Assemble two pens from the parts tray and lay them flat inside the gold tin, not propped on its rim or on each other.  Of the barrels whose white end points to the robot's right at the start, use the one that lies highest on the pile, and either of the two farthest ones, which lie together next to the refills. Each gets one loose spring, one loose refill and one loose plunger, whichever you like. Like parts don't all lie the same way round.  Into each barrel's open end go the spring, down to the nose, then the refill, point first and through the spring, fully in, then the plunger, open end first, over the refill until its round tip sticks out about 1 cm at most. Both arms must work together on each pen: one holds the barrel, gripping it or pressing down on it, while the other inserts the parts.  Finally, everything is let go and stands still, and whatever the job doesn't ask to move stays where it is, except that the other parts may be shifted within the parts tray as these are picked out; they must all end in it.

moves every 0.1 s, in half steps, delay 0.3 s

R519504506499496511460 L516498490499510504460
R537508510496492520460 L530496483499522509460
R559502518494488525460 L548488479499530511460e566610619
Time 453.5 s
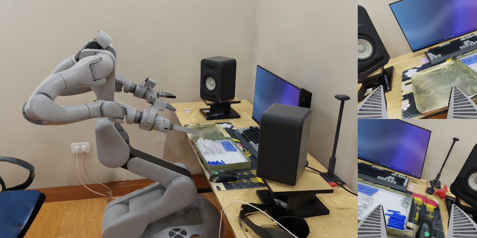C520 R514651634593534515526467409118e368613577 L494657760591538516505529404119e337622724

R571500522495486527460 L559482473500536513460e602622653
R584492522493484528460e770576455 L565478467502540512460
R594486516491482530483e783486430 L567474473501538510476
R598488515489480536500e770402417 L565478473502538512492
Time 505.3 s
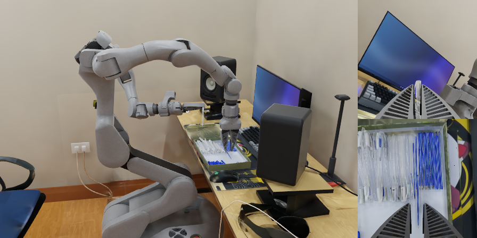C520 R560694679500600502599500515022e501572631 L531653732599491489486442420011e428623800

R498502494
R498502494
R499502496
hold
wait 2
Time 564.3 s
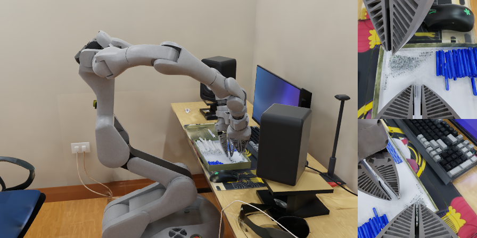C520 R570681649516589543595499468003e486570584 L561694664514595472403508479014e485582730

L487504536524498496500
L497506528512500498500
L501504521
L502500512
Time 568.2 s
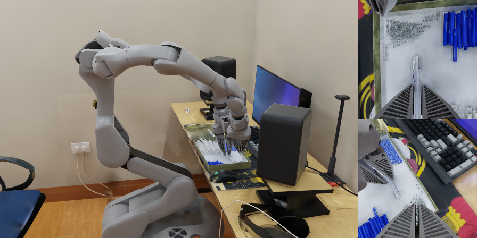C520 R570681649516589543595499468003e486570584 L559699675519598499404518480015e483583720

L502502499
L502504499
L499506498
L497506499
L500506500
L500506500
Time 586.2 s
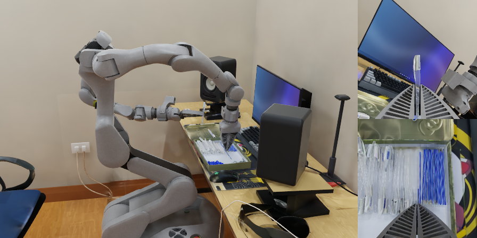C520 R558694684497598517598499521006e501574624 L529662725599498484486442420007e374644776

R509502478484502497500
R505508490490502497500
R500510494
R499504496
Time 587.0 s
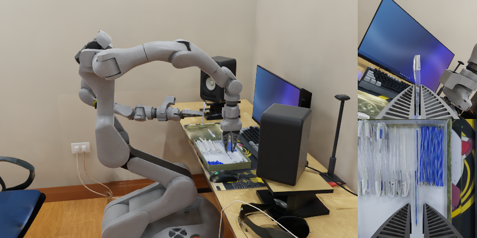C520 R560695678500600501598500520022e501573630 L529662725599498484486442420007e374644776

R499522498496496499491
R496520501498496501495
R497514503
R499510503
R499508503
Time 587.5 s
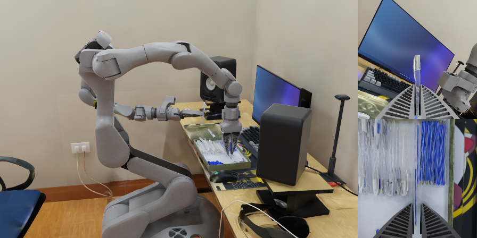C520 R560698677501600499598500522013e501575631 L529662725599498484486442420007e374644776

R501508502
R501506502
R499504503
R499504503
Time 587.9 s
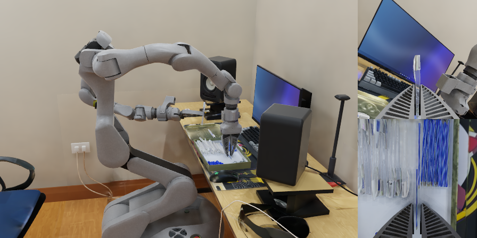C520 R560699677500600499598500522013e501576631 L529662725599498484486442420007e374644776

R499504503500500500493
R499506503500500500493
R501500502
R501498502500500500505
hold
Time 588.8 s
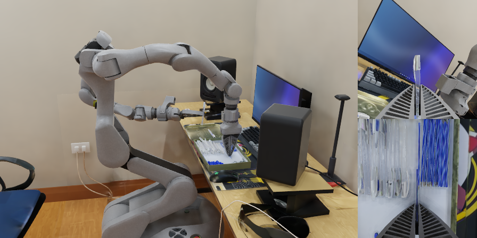C520 R560699677501600499598500522001e501576631 L529662725599498484486442420007e374644776

R500490500509500501500
R503484501511500501500
R504480505511500501500
R505484509509506501500
R508490512504510501500
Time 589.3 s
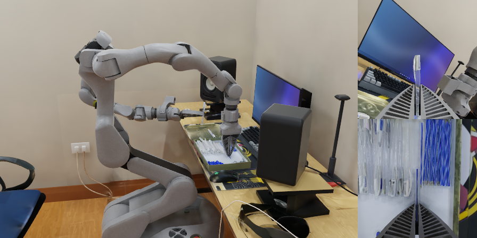C520 R559698676499600502597500523001e501575629 L529662725599498484486442420007e374644776

R509494520502518499500
R506498523503524501500
R511500526502528499500
R513500525502532499500
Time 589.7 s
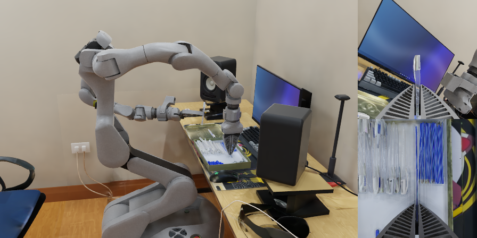C520 R561696677500600505599500516001e501575628 L529662725599498484486442420007e374644776

R509500526503530501500
R510500522501526502500
R504500518500518500500
R498502518503512501500
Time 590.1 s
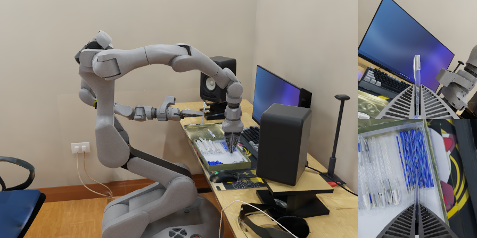C520 R564696681501600505600499496001e501578632 L529662725599498484486442420007e374644776

R498504511503506501500
R497508510
R495504510503502501511
R494500508503502501511
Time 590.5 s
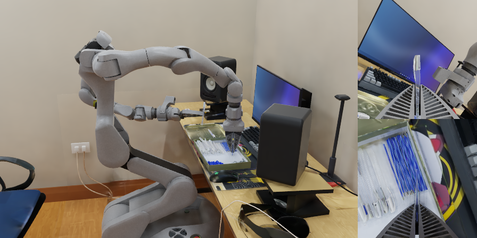C520 R566697682502600505599499487001e501581635 L529662725599498484486442420007e374644776

R494500508503502501507
R498498507
R499496509
R499498504
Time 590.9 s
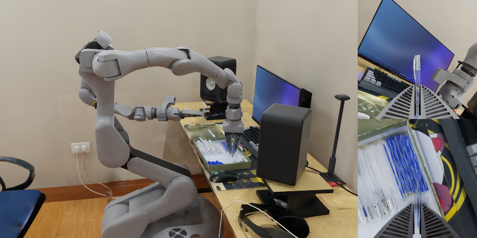C520 R565698682501600505599499487011e501582635 L529662725599498484486442420007e374644776

R501502504498500501500
R501506504494500500500
R498512501494498500500
R498512494
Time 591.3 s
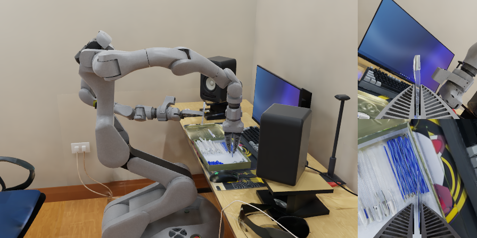C520 R565697684501600506599500486012e501583636 L529662725599498484486442420007e374644776

R499508492
R500504494
R500504494
R500504494
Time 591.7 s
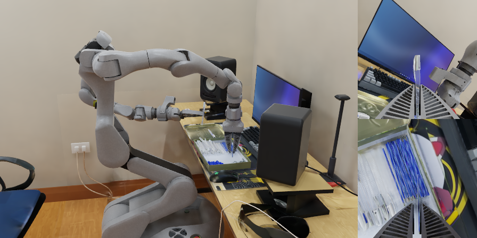C520 R565698685501600504599500486012e500585638 L529662725599498484486442420007e374644776

R499502496
hold
hold
hold
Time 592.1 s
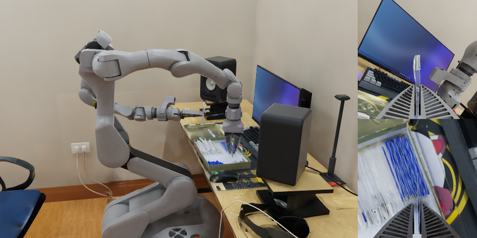C520 R565699684501600503599500486012e500585638 L529662725599498484486442420007e374644776

hold
R502500499
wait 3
R502502499500500500488
R502502499500500500488
R496502501
R494502502
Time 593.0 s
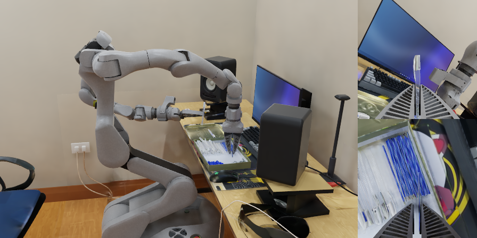C520 R565699684501600503599499486001e500585638 L529662725599498484486442420007e374644776

R496502501
R496502501
R496504501
R496504501
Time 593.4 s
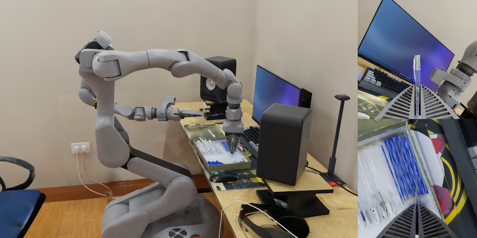C520 R565699683501600503599499487001e500585638 L529662725599498484486442420007e374644776

R496504501
R496504501
R496502501
R496502501
R496504501
R496504501
R498502501
R498502501
R496504501
R496504501
R496502501
R496502501
R496490501
R496478501
R499446504
R497422510
R481402538518504498500
R465392563536504494500
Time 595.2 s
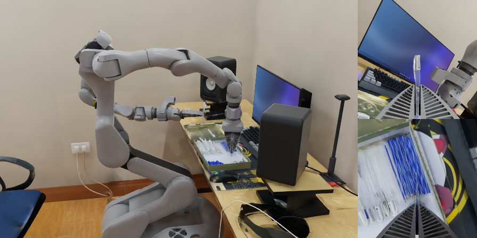C520 R564695683501600502599500488001e501579636 L529662725599498484486442420007e374644776

R461384564539504491500
R458384569540504493500
R457386572540504493500
R457386572540504493500
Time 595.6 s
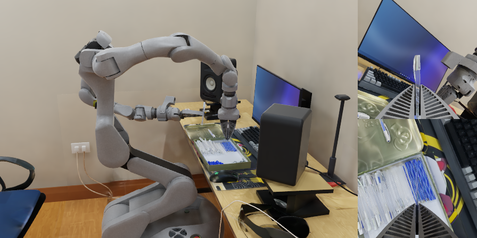C520 R557677693504598520599499486001e499564624 L529662725599498484486442420007e374644776

R456386574540502493500
R456388574542502492500
R456388574542504492500
R456388574540504493500
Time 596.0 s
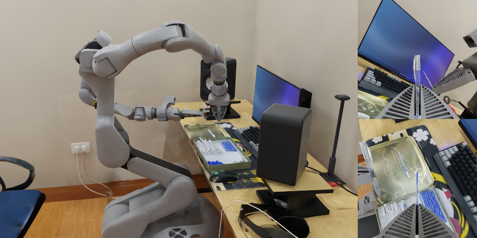C520 R547656707508589545599498484001e494554606 L529662725599498484486442420007e374644776

R454388575540502493500
R454390575542502492500
R466426579534502495500
R477464582527502497500
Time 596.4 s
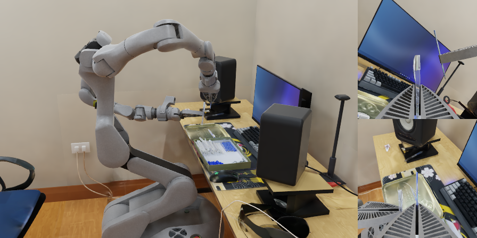C520 R537636721514573567598498483001e489554594 L529662725599498484486442420007e374644776

R490514569513502500500
R499544558
R502540531
R498528511
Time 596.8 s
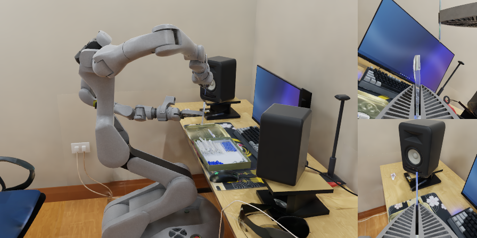C520 R533628736517559579598497481001e488558592 L529662725599498484486442420007e374644776

R503512501
R502506499
hold
hold
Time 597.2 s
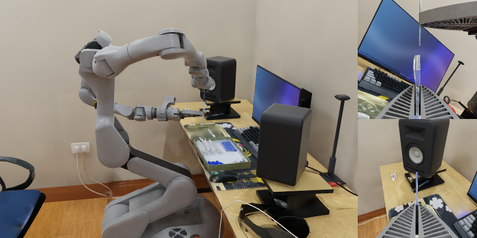C520 R532634740516559579598498481001e492561596 L529662725599498484486442420007e374644776

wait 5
R503508497498500501500
R506516494494500502500
R504514492
R498510494
R495508493
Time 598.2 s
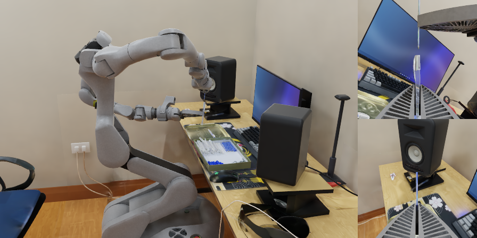C520 R534635739517560578598498481001e492561596 L529662725599498484486442420007e374644776

R495510493
R497512492
R499512490
R500506494
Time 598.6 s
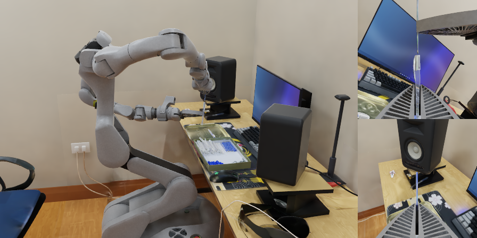C520 R533637738516561578598498481001e492561596 L529662725599498484486442420007e374644776

hold
hold
hold
R499510490
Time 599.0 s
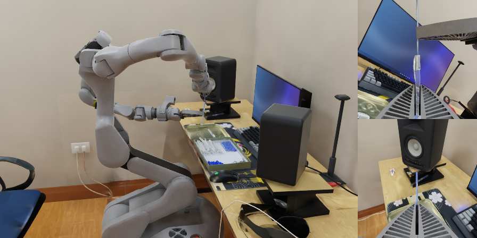C520 R533639737516561578598498481001e492562595 L529662725599498484486442420007e374644776

R496524482
R495530480
R496526482
R499514490500500500516
R501504496500500500516
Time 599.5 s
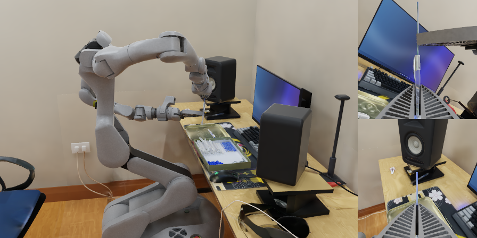C520 R532643734516561578598498481001e491564594 L529662725599498484486442420007e374644776

R502500499500500500512
hold
hold
hold
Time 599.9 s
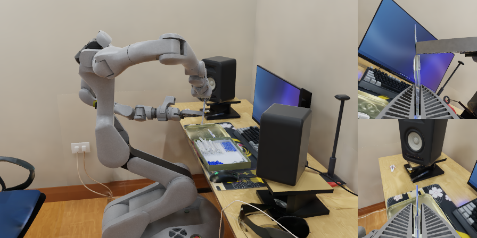C520 R532645733516561578598498481014e491565592 L529662725599498484486442420007e374644776

hold
R495478474
R491458448
R504486414484494497500
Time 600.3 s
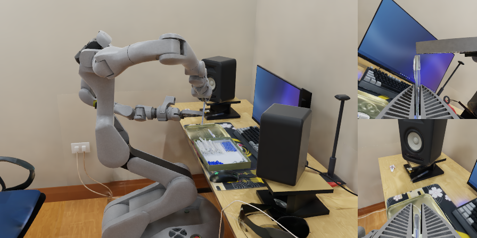C520 R532645733516561578598498481014e490564591 L529662725599498484486442420007e374644776

R518524392467486497500
R528548386461484497500
R532558390459484497500
R530564390459484497500
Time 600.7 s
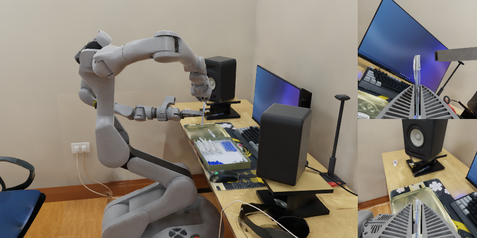C520 R531644718511569571599497487014e486560587 L529662725599498484486442420007e374644776

R530564390459482497500
R528564391460482499500
R527564393460484499500
R526566392459484497500
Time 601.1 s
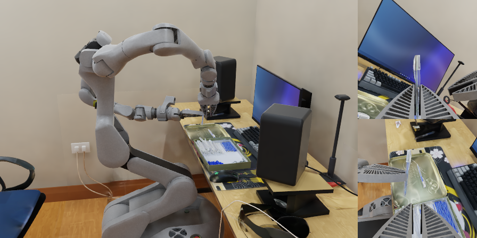C520 R536658696504587550600494501014e487555591 L529662725599498484486442420007e374644776

R523568390457482498500
R521572395456480500500
R520574400456480500500
R514584430472488499500
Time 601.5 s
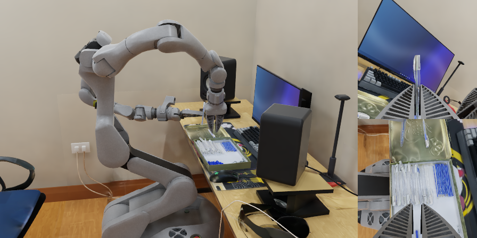C520 R542671673501597523599495516014e490553598 L529662725599498484486442420007e374644776

R507592459487496500500
R500574483
R499552496
R501524502
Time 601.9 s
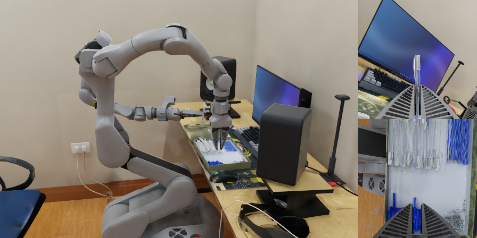C520 R545687658500600503597499525014e495557606 L529662725599498484486442420007e374644776

R500508500
hold
hold
R499512504
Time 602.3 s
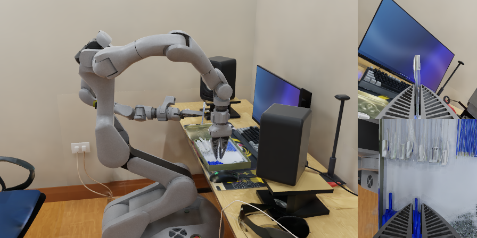C520 R545694658499600502597500525014e497562607 L529662725599498484486442420007e374644776

R498524507
R498524505
R499516504
R500508506
R500508506
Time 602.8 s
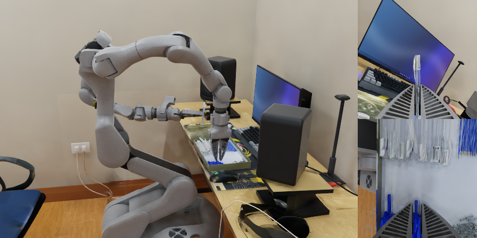C520 R544697658499600502597500525014e497564608 L529662725599498484486442420007e374644776

R502506506
R502504506
R502502506
R502502506
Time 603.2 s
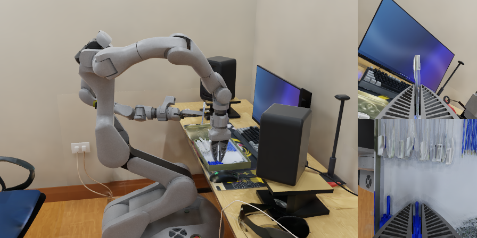C520 R544699658499600501597500525015e498565608 L529662725599498484486442420007e374644776

R502502506502502499491
R502504506502502499491
R502498506
R502494506
